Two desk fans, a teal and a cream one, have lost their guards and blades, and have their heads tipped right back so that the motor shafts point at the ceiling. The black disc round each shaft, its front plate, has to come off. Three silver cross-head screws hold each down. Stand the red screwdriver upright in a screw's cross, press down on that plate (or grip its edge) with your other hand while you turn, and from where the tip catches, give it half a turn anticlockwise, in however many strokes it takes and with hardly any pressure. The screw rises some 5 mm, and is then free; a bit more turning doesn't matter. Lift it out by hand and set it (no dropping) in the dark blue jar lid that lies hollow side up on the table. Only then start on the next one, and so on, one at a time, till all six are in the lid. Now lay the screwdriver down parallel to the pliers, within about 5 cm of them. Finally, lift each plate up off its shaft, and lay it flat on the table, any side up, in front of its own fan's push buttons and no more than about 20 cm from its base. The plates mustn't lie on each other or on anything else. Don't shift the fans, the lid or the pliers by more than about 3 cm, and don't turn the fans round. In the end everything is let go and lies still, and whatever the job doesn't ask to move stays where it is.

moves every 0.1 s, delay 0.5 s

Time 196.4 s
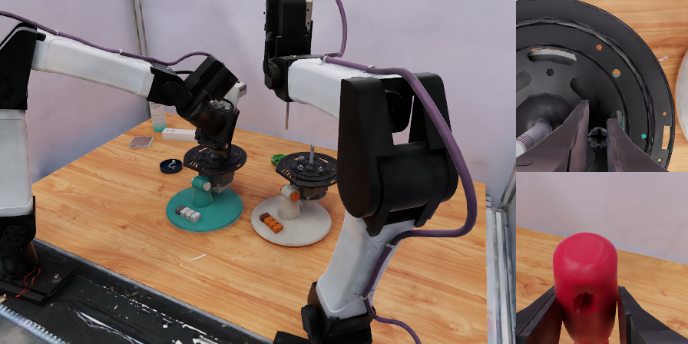C532 R513558452522503597597500478028 L477612455537562569588501452010

L501491501
L501489501501499498500
L502486502502499497500
L502483502502499496500
L502483502503499497500
L503480503503499496500
L503477503503499496500
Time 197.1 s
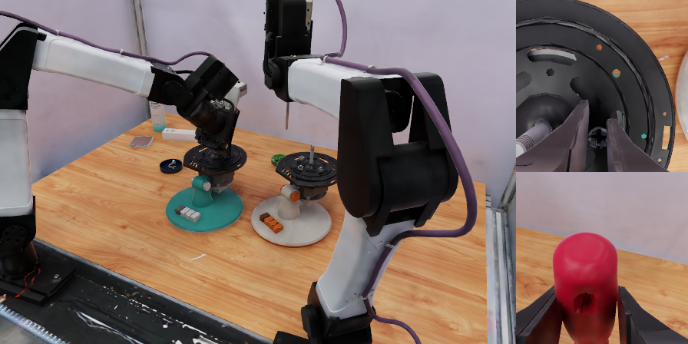C532 R513558452522503597597500478028 L477612455537563569588501452010

L503477503503499495500
L504474504504499495500
L504473504504499494500
L504473504504499494500
L504474504504499494500
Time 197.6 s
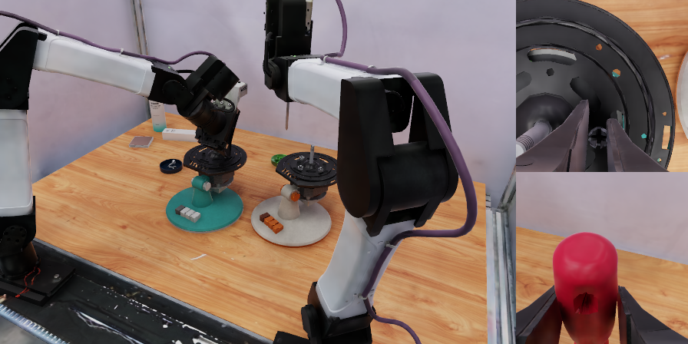C532 R513558452522503597597500478028 L477612455537563568588501452010

L504476504504499494500
L504477504504499494500
L505477504504499494500
L505477504504499494500
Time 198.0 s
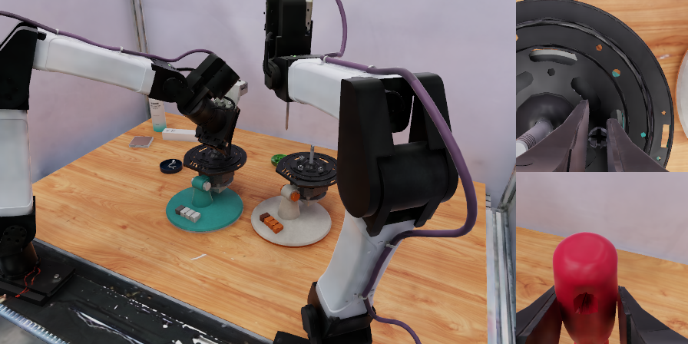C532 R513558452522503597597500478028 L477610455537563568588501452010

L504479504504499494500
L504480504504499494500
L504482504504499494500
L504485504504499495500
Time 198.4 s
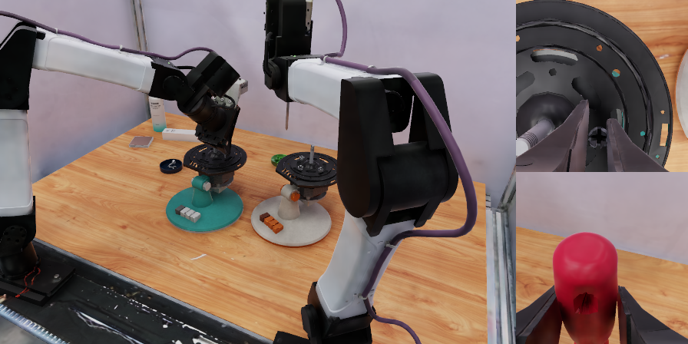C532 R513558452522503597597500478028 L477610455537563568588502452010

L503493502502499497500
L501502501
L500506499
L500507498
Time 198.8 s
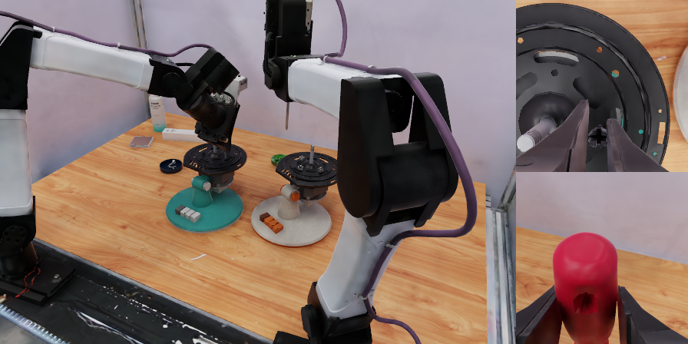C532 R513558452522503597597500478028 L477606456538561569588500452010

L500507499
L500507499
L500506499
L500506499
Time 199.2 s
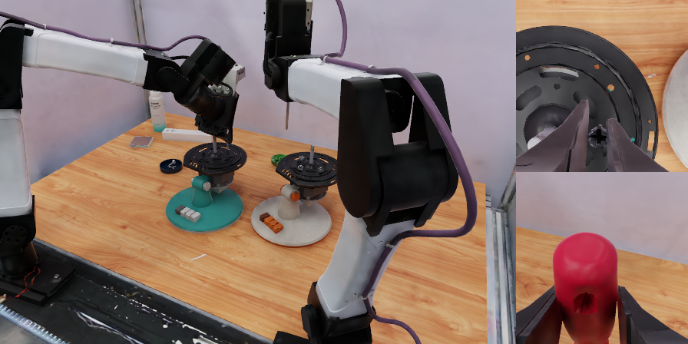C532 R513558452522503597597500478028 L478603457540558571588498453010

L500506499
L500506499
L500506499
L500505499
L500503498
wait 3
L499492499498501502500
L499483499497501504500
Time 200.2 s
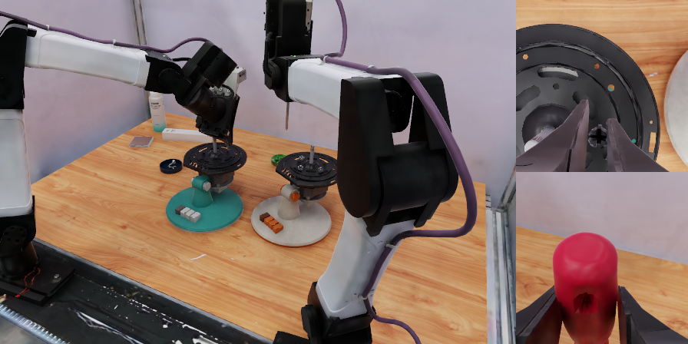C532 R513558452522503597597500478028 L478604457539558571588499453010

L499471499497501504500
L499464498498501503500
L490464508494507507500
L483465519491514511500
L472486526489518514500
L461509525489521516500
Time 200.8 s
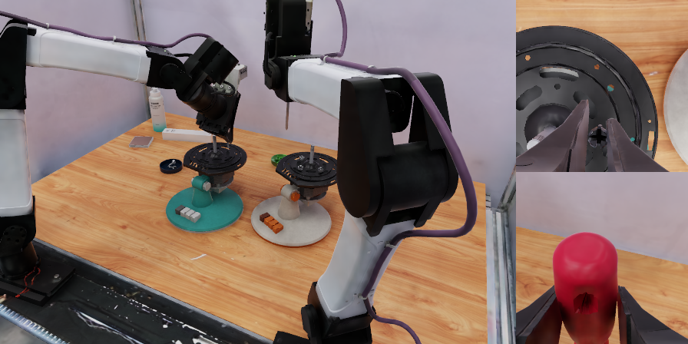C532 R513558452522503597597500478028 L479599457539559571588499453010

L465526509489520516500
L471532503490521513500
L475535503491521511500
L471540507491521510500
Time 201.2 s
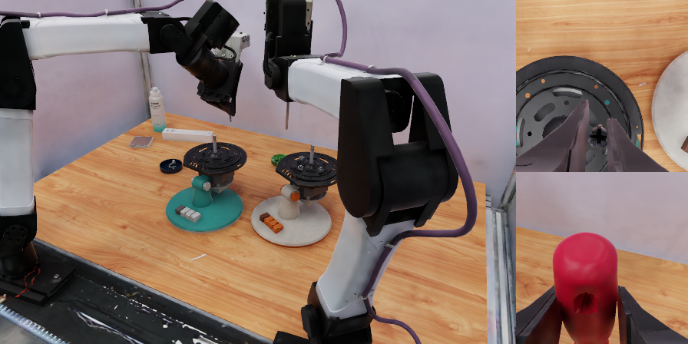C532 R513558452522503597597500478028 L478583465541561568586498449010

L478527507493516506500
L479524508494516505500
L481525508495517504500
L476533511493518506500
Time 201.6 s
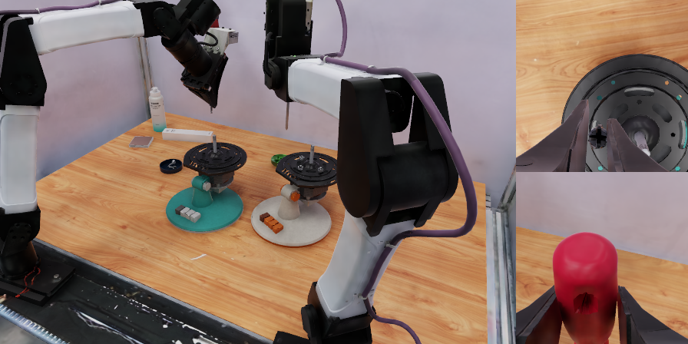C532 R513558452522503597597500478028 L468590471541571557579504438010

L472539515493518506500
L473539518493518506500
L476538513493519505500
L480536514493519504500
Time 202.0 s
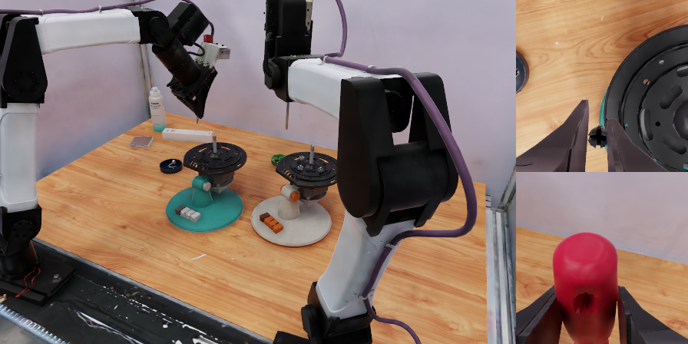C532 R513558452522503597597500478028 L460596475542577549571506430010

L480537513493519504500
L482535512493518504500
L482534513494517503500
L485529513495516502500
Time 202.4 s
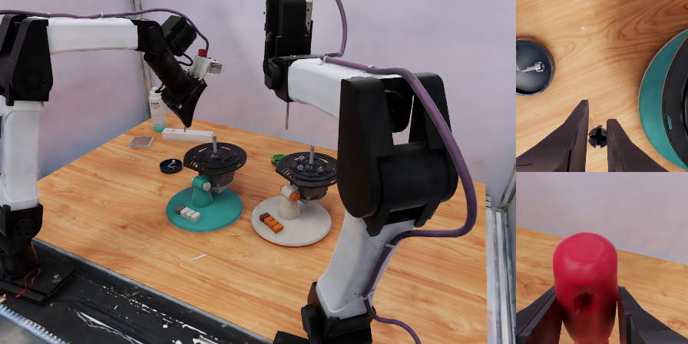C532 R513558452522503597597500478028 L450607483540582540564506423010

L488524513496515501500
L493515509497512500500
L495512506496511499500
L496510503496510499500
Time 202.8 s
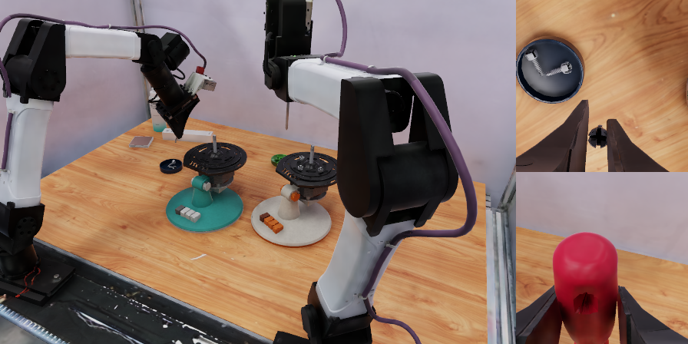C532 R513558452522503597597500478028 L443619489538587530554505416010

L496510504496510499500
L494512502496508499500
L495510500496508499500
L496508499496507499500
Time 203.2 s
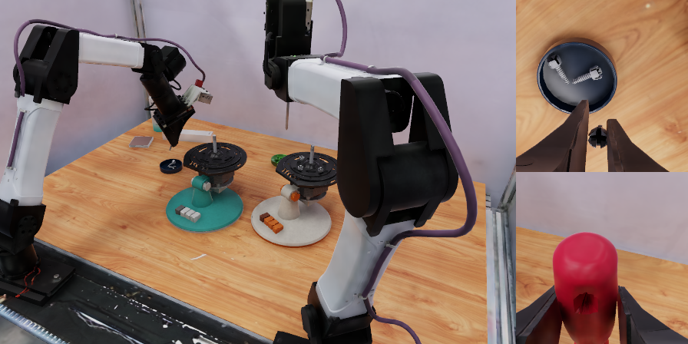C532 R513558452522503597597500478028 L439626494537589525547505412010

L498506500496507498500
L498506500496506498500
L497507499496506498500
L498506497496505498500
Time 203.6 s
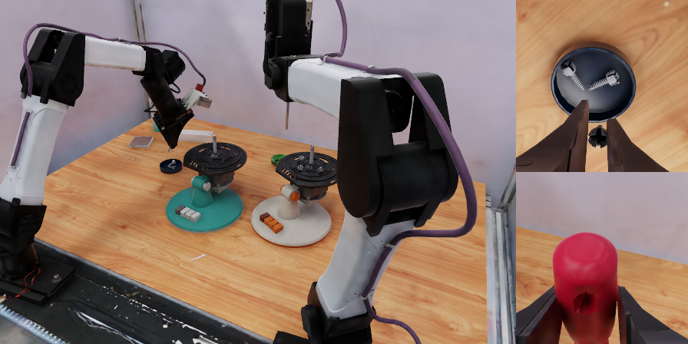C532 R513558452522503597597500478028 L437629497537590522543505410010

L500503496496505498500
L501501495497504497500
L502500495497504497500
L502500494497504497500
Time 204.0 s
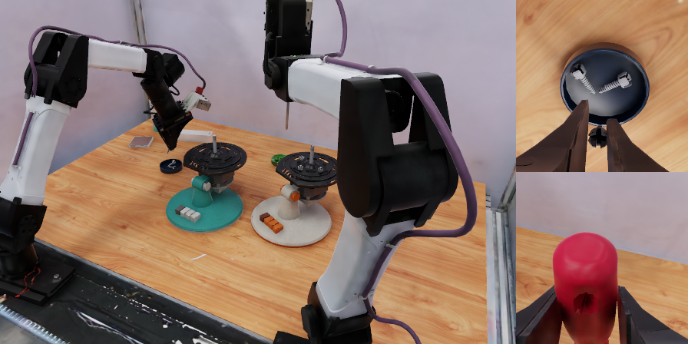C532 R513558452522503597597500478028 L436631499536591521540504409010

L501500494497504497500
L501500495497503497500
L500500496497502498500
L500500497
